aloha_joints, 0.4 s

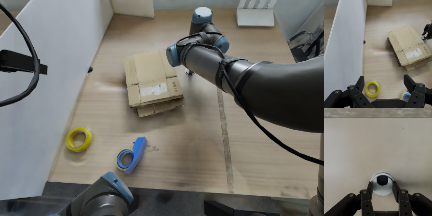R joints -62 -135 -74 -60 91 116, 726 -75 16, 0 0 -100, -100 -2 0, 46. L joints -46 -53 -111 -85 72 42, 373 361 414, 48 1 -88, -2 -100 -2, 88. Camera 155 15 677, 44 7 -89, 7 -100 -5
[-0.807, -0.924, -1.938, -1.477, 1.258, 0.726, 1.00, -1.090, -2.357, -1.283, -1.043, 1.587, 2.028, 0.52]

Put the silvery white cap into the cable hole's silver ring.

[-0.807, -0.924, -1.938, -1.478, 1.258, 0.726, 1.00, -1.091, -2.358, -1.283, -1.049, 1.589, 2.026, 0.61]
